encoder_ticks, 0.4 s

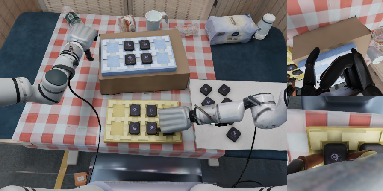R joints 55 -81 -1 -87 -131 37 -22, 274 -92 37, 0 0 -100, 0 100 0, 39, tips -5 90 127, -14 123 156, -17 76 90, -33 82 79, -47 83 64. L joints -46 -91 -36 -83 27 50 77, 555 203 141, 21 -41 -89, 96 -9 27, 74, tips 30 82 134, 44 144 144, 33 86 79, 49 84 69, 60 88 52. Camera 13 15 723, 50 -2 -87, 0 -100 2
2672,1130,2037,1061,555,2473,1802,39,-5,90,127,-14,123,156,-17,76,90,-33,82,79,-47,83,64,1528,1018,1634,1103,2358,2615,2928,74,30,82,134,44,144,144,33,86,79,49,84,69,60,88,52

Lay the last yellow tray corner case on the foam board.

2665,1161,2044,1025,563,2463,1795,20,-5,90,127,-14,123,156,-17,76,90,-33,82,79,-47,83,64,1528,1018,1634,1103,2358,2615,2928,74,30,82,134,44,145,144,33,86,79,49,84,69,60,88,52
